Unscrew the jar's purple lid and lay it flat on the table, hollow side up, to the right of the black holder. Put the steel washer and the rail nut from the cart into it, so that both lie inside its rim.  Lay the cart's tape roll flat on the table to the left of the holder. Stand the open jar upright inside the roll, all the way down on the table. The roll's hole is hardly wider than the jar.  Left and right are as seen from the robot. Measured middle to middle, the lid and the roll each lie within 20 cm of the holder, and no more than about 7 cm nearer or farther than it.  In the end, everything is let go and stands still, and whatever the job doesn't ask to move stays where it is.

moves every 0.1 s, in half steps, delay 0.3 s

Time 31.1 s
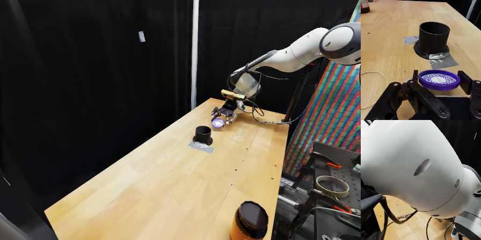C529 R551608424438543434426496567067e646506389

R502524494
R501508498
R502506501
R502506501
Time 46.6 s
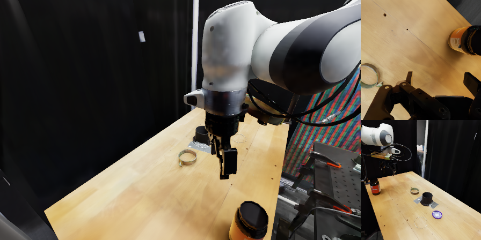C529 R526576315506600496505495400084e630459332

R553522437506496508500
R543532449506500508500
R532534470505500506500
R525532487505500506500
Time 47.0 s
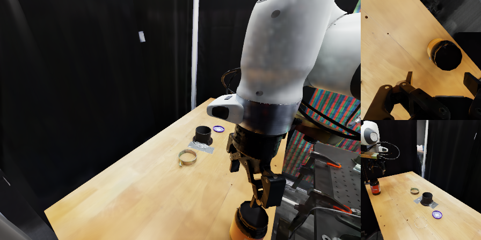C529 R535575298504600497514497401084e636454325

R517524499506500506500
R511518504506500508500
R507514504506498508500
R507512504506498508500
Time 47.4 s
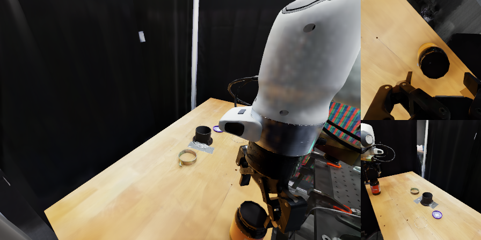C529 R539578292504600497514497401084e636453323

R507512504506498506500
R509512505506498506500
R509510505505498506500
R508504502
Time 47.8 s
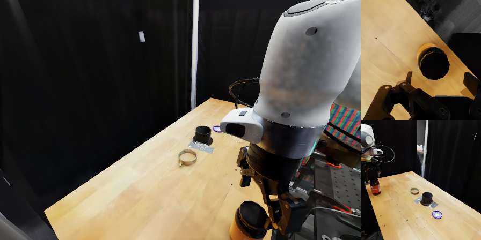C529 R539579292503600497514497401084e636453323

R505498504
R503494503
R503492505
R501492503
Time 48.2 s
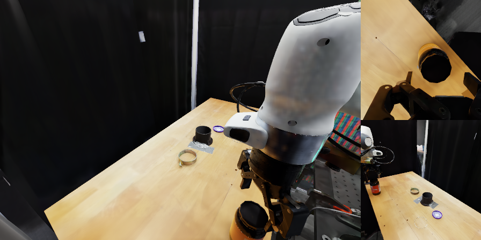C529 R539581292501600499515499401084e637453323

R501496503
hold
hold
hold
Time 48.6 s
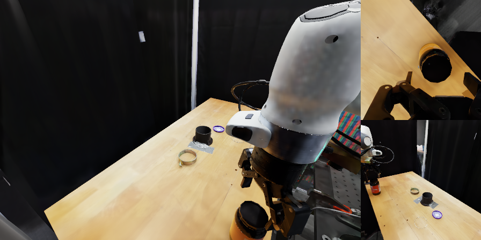C529 R540580293500600500515500401084e638453322

hold
hold
hold
hold
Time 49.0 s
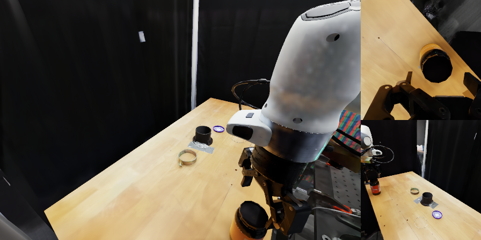C529 R540580293500600500515500401084e638453322

R499510496499508497500
R498518493499516497500
R496534492499550497500
R496550492498580499500
R494566494500588500500
R492578493500582500500
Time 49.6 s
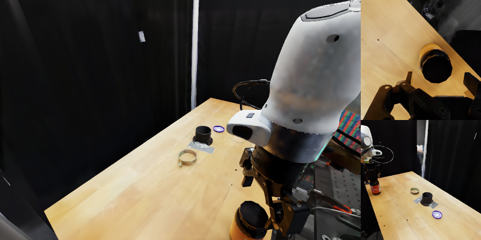C529 R540581293500600500509500400084e637453322

R492580493500554500500
R492580493498530499500
R491570495498514499500
R491562495
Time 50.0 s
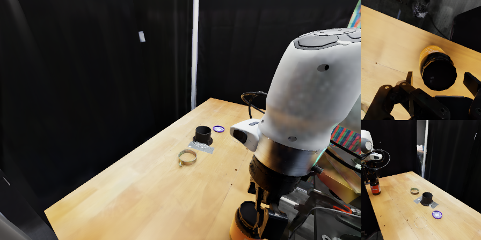C529 R540588293500600500469500405084e634455323

R490548497
R491536495
R489524494
R489516496
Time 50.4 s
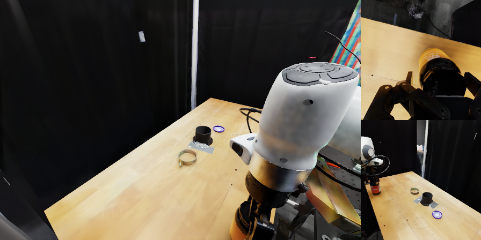C529 R541597293501600499460499408084e628458325

R489514496
R488512498
R488512498502500501460
R490512499500500500460
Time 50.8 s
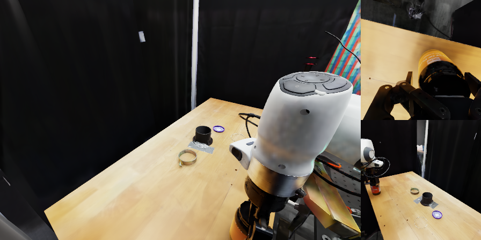C529 R541599293501600499460499408084e627460325

R490508497500500500460
R494506498500500500460
R498506499500500500460
R500506500500500500460
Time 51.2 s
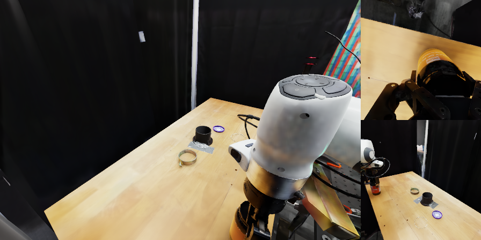C529 R540600292500600499460500408072e626460325

R500506500500500500460
R500504500
R503506499
R503506499
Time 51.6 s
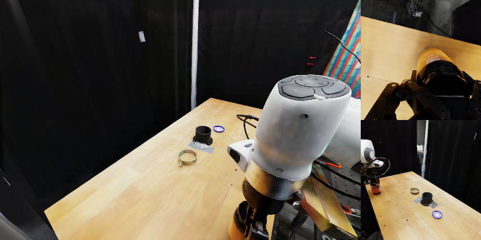C529 R539600292500600500460500408071e626460325

R503506499
R502494501
R502484501
R500458508
R495432515
R482412551
R473394586
R463396625
R458404646
R456420654499496497490
R456432654495496496490
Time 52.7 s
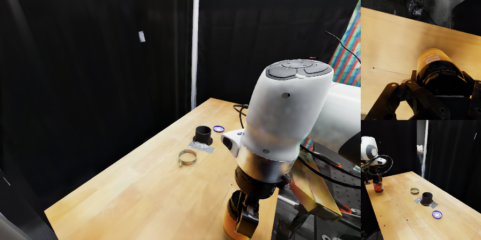C529 R535594299499600499459499409071e628459326

R451442650483492501490
R446452644471490506490
R441462641462486509490
R437468641456484513490
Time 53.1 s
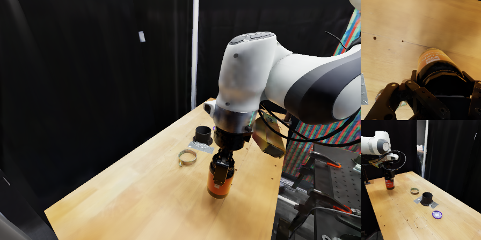C529 R527586323498600500459500409071e630459332

R435474633453484515490
R431476621451484516490
R432482602458486514490
R433486586465488512490
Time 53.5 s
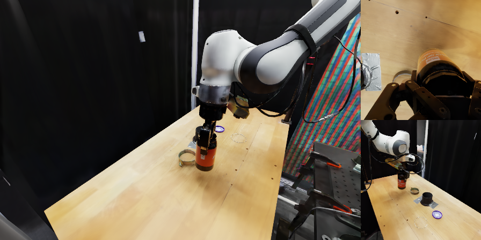C529 R520584348494599486463485408071e629464344

R440492559474490511490
R447496536479492508490
R458492514483494507490
R470486501488494505490
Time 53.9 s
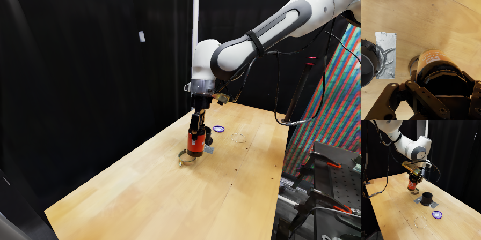C529 R514588368491595472467470410071e626475357

R479474493491494503490
R488472490492494504490
R492470491494494505490
R494464492495494503490
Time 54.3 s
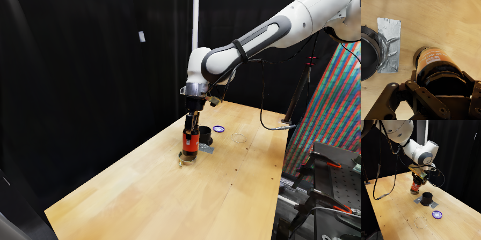C529 R509593373489594467468465412071e623483362

R494464492495494503490
R494462492495494503490
R494460492495496503490
R496466492495496503490
